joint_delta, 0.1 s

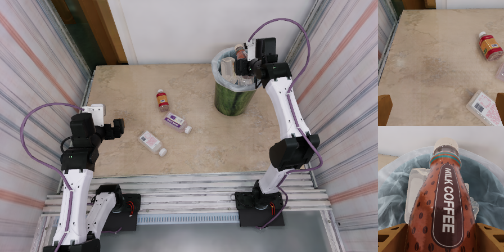R joints 7 99 109 -48 0 -4, 479 -246 336, 78 9 -62, 15 -99 5, 57. L joints 2 42 51 -43 0 -1, 258 313 264, 82 3 -57, 4 -100 0, 92. Camera -161 -1 969, 49 -1 -87, -2 -100 0

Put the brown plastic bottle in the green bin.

R496494485515489496459 L500500500500500500501
